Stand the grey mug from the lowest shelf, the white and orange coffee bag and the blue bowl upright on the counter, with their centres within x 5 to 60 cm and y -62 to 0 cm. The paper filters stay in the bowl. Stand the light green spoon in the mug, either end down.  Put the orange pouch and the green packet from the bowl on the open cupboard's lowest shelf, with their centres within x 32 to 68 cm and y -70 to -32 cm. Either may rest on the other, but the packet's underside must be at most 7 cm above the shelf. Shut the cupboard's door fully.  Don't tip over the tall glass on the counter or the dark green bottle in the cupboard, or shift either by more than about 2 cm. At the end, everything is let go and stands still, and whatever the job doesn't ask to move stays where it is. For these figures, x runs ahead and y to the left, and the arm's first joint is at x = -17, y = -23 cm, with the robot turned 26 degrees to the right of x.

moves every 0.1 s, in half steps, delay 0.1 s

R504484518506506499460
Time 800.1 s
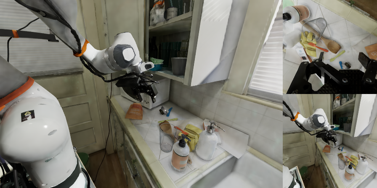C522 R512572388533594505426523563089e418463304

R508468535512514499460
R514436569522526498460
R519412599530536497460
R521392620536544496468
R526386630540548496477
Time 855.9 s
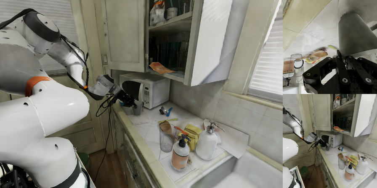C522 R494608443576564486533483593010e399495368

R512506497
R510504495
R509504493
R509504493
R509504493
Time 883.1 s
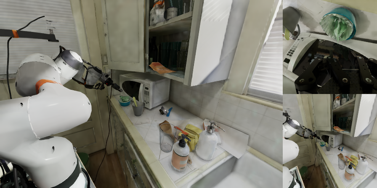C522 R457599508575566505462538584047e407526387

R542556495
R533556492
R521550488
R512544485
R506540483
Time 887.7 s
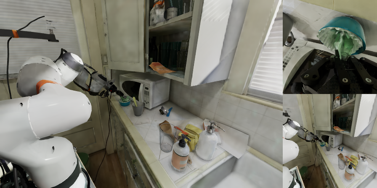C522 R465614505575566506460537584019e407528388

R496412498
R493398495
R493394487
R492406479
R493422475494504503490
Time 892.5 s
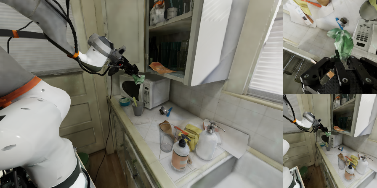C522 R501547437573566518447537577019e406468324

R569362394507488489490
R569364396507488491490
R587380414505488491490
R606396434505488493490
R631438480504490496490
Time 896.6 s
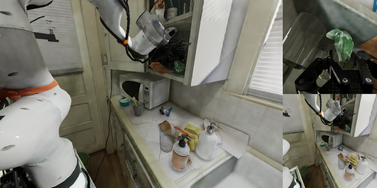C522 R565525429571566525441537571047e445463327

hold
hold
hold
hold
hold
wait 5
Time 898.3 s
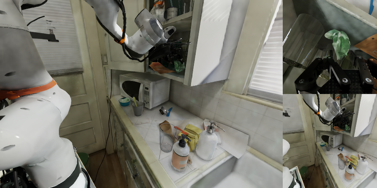C522 R563524429569567526439535571047e442463326

R368466468518516496500
R356490491534528496500
R354508510546536497500
R360526527554542498500
R375532534556546496500
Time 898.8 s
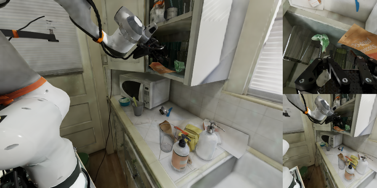C522 R538520431572562530447521582047e420464323

R404540541552544494500
R429544550547540491500
R458546557539534492500
R479548563535530490500
R492538559527524491500
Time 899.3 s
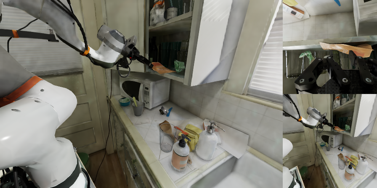C522 R519530442578554531467494594047e403470332

R498526557523520491500e470544578
R503504542517514492500
R503490530511508493500
R504482520507504493500
R504482516505504493500
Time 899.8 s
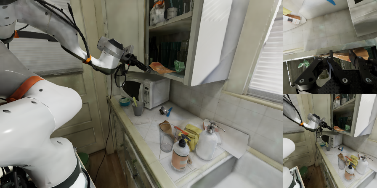C522 R518537448582550529476484596047e398476342

R503484514503502494500
R503484514503502494500
R503486512503502494500
R503490506
R500494502
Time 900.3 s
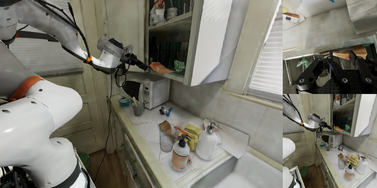C522 R518536450583548529476483596047e398477343

hold
hold
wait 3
R511506505
R524508514
R534508520
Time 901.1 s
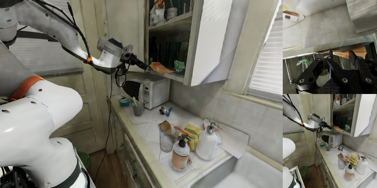C522 R519535450584547529476483596047e397478345

R541506526
R541502530
R540500534
R538500536502496504500
R538500536503496506500
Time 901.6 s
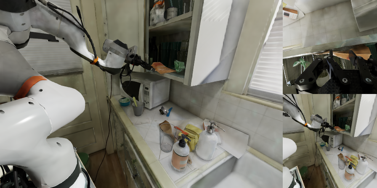C522 R526536453585545527478484596047e401479351

R534500535503496506500
R532498533503494506500
R519498526501494506500
R510498519501494506500
R502498514501494506500
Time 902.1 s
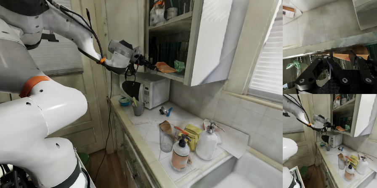C522 R532536457585546526479484596047e406480356

R497498510500494504500
R495500511500494504500
R495500509500494504500
R497500508500494504500
R498498504
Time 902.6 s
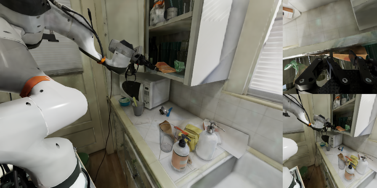C522 R532536458584546528478483596047e408479356

hold
hold
hold
hold
hold
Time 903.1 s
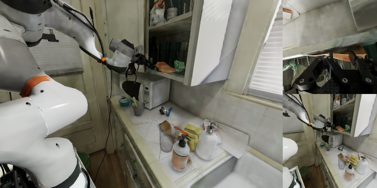C522 R532536459583548529476482596047e409478355

hold
R506500501
R512500503
R517500504
R521500506
R517500504
R510500503
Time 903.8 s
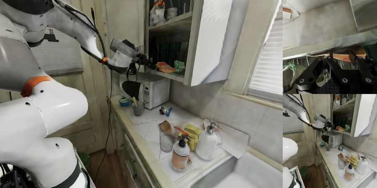C522 R534536459583548529476482596047e410478356

R506500501
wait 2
R479496492
R454490483
R420476466
R396466449496502500500
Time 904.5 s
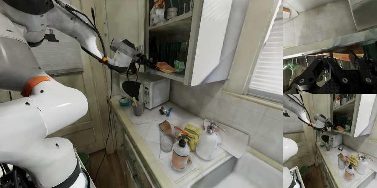C522 R532535460583547531475482595047e410478354

R406430432490500505500
R425400422485496510500
R455374418482492516500
R475374420480490522500
R484378427479486524500
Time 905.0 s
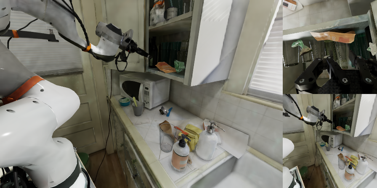C522 R519513450583547530472488595047e402472335

R485376437479484524500
R482366446484478518500
R480358450487472513500
R483352454496462504500
R485348455504454498500
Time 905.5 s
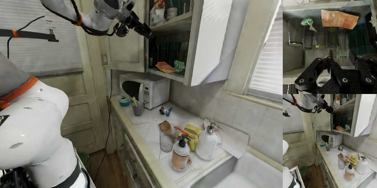C522 R519484439576555535461496592047e408466317

R488348459515442488500
R488346465524432481500
R491358471532426476500
R493376475533424474500
R494394481533428474500
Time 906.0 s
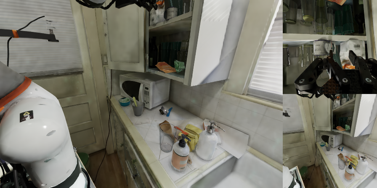C522 R520450432563539567429495570047e416465300

R493406487532430476500
R505412511528436481500
R520410536526440483500
R546422573519456492500
R564438606512472497500
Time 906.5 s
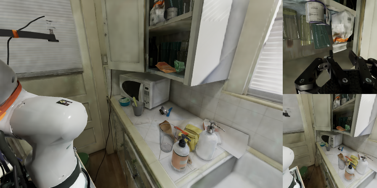C522 R524428430537514592407500537047e439466287

R560460610504484502500
R548472605500492502500
R527484580498494504500
R512494553498494504500
R503502532497494506500
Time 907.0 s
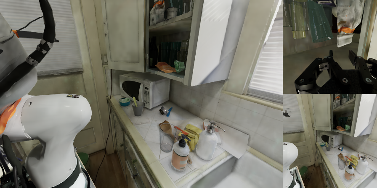C522 R534420443531509595405502531047e453465298

R500508518497494506500
R498512514499494508500
R498516514499494508500
R498516514499494506500
R497510512
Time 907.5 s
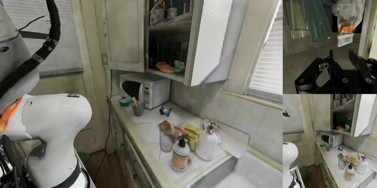C522 R534420445529510595404501529047e453464301

R497504506
hold
hold
hold
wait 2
R504504520500500500518
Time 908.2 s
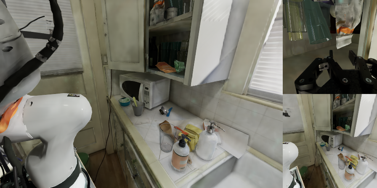C522 R534421447528511595404500528047e454465303

R506506540500500500518
R508506559500498500516
R510506573500500498507
R510502573
R512500569
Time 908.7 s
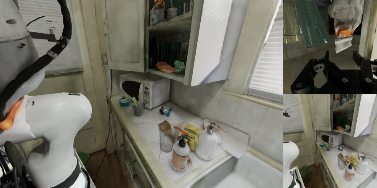C522 R534423454526511596403499526065e455464309

R511496561
R510496555
R509496547
R509498541
R509498527
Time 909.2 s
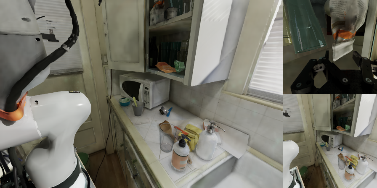C522 R535423466525510596403499525065e453464321

R509498513
R510500503
R514504497
R515510494
R515512492
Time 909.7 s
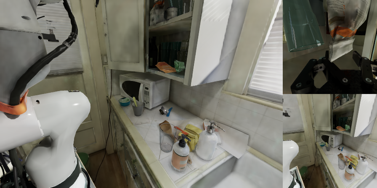C522 R534422469527510596404501527065e449464328

R511510495
R506510497
R502510500
R502508500
R502508500
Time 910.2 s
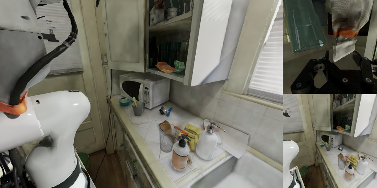C522 R536422468527510596404501527065e449464328

R500504500
R500502500500498502460
R500500498500498502460
R500498500500498502460
R500498500500498500460
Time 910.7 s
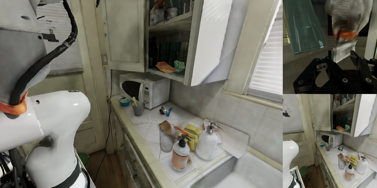C522 R536423468527511596404500527053e449464328

R500498500500500500460
R498496500500500498465
R498496500500500498474
R498496500500500498483
R498496500500500498492
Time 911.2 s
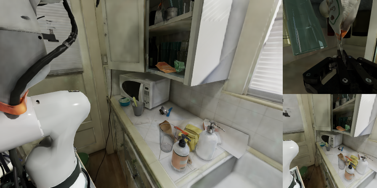C522 R536423468526511596404499526007e449464328

R498496500500500498495
hold
hold
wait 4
R494492497
R487488491
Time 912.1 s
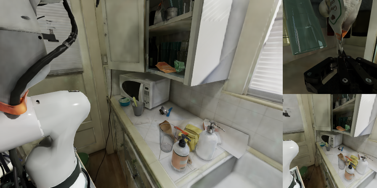C522 R536423468526511596403500526004e449464327

R483484490
R484482484
R494490485505502506497
R501496488505502506497
R505502491504502504497
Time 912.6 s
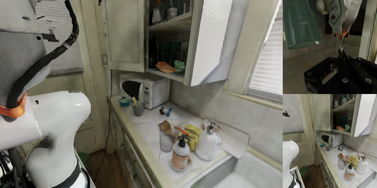C522 R532420468525512596403502525003e451464325

R507504493
R506506495
R506504495
R504504496
R504502496
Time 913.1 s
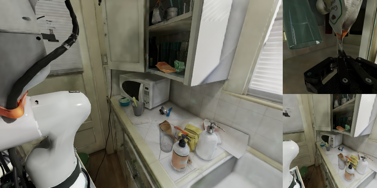C522 R532421467526511596403501526003e451464324

R504502496
hold
hold
hold
hold
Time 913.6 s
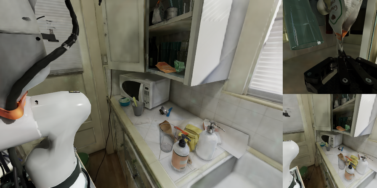C522 R533421466526510596403500526003e451464322

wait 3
R489498491498510500498
R476496481498518500498
R463496470500526502498
R456498465500528502498
R453504455500528502498
R454508449500528502498
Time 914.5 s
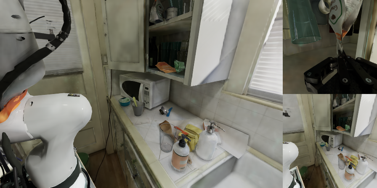C522 R527419463539511591408501539003e448463317

R442510430500526504498
R432512413500526504498
R416514394500524504498
R407518381498524504498
R414554377496528504498
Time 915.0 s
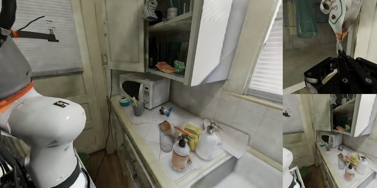C522 R514417455552509585415501552003e438462308

R424586373497534506498
R460638392497540506498
R492674408497542506498
R520696421497544506498
R530698428498542504498
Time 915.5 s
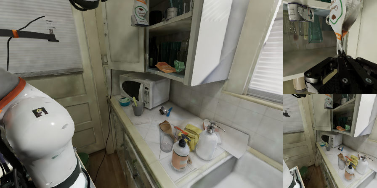C522 R497433438567510574426501567003e412467295

R532690428500542504498
R530678426502544502498
R526668425504544500498
R522660423506546497498
R522656423506544495498
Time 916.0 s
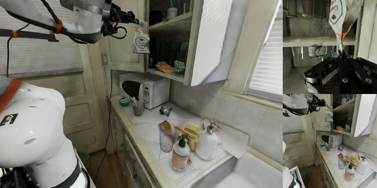C522 R499471433581514557442501581003e387478304

R520650423507544493498
R519644430507542493498
R515638434509542491498
R514632440509540491498
R510628447509540491498
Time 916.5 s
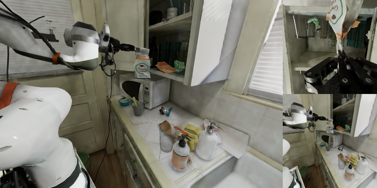C522 R500507426591516539461503592003e369495316

R507624457509538491498
R506622465511536493498
R503622475511532493498
R504622481509530493498
R503624488510530495498
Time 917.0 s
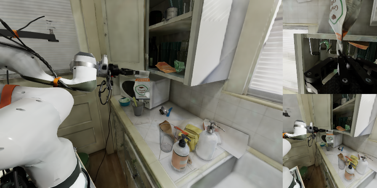C522 R499539420597514521478504598003e361509324

R502624496510528495498
R497624506510528495498e493560567
R495626513510528495498e498564573
R496622515508526495498
R498620516507526493498
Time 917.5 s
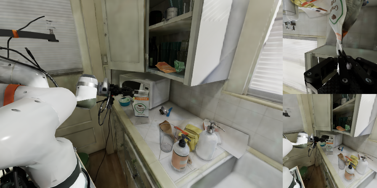C522 R497569418599514507492503600003e360518334

R500592514507522493498
R502568516508518495498
R503536514508512495498
R501518512508510495498
R501500510508508497498
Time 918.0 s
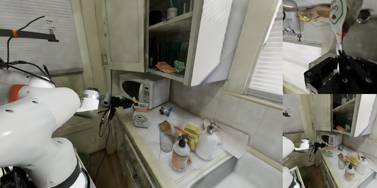C522 R497589419599512500500504600003e361526344

R499498506508508499498
R499498506508508501498
R498496504508508501498
R498496504508508501498
R500496504508508501498
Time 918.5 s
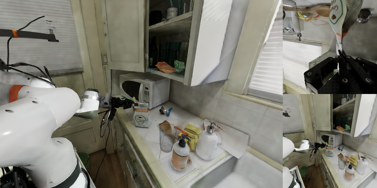C522 R497589420599510499501503600003e361528345

R499496506506506501498
R499496506
R498496504
R498496502
hold
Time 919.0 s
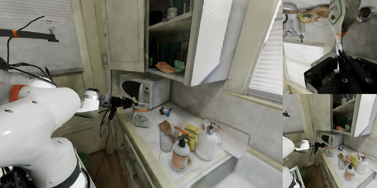C522 R497589420599511496504500600003e361528346

hold
hold
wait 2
R500496498
R500496498500500500540
R500496498500500500540
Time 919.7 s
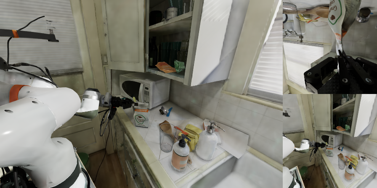C522 R497589420599511496504500600003e361528346

R500496498500500500540
R500498498500500500540
R500498498500500500540
R500500498500500500540
R500500498500498500540
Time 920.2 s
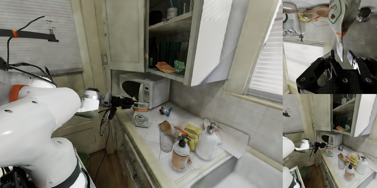C522 R497589420599511496504500600040e361528346

R500500498500498500540
R500500498500498500532
R500500498500498500524
R500500498500498500515
R500500500500500500507
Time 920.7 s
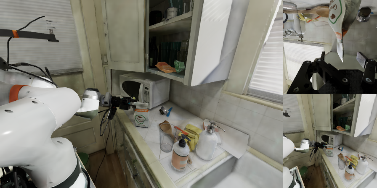C522 R497589420599511496504500600085e361528345

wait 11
R480486502
R458472503
R426452504
R400438503
R379434519498498502500
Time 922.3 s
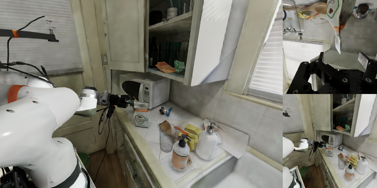C522 R492584422600509498503500600089e360527341

R371436536498498502500
R372442566498494502500
R379446592498492500500
R385448609500492498500e503498510
R388446619500492496500e503510526
